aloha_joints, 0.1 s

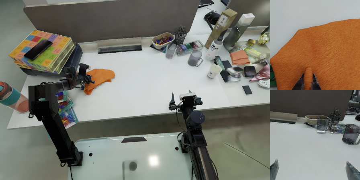R joints 0 1 0 -1 0 -6, 247 -300 155, 100 -2 -4, -1 -99 11, 88. L joints 3 119 71 3 22 21, 517 244 32, 66 -37 -66, -49 -87 1, 9. Camera -110 -26 840, 51 -3 -86, -11 -99 -3
[0.048, 2.070, 1.241, 0.057, 0.380, 0.369, 0.10, 0.002, 0.017, 0.008, -0.009, 0.004, -0.109, 1.00]

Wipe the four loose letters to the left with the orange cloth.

[0.033, 2.067, 1.237, 0.061, 0.369, 0.361, 0.00, 0.002, 0.017, 0.008, -0.009, 0.004, -0.109, 1.00]
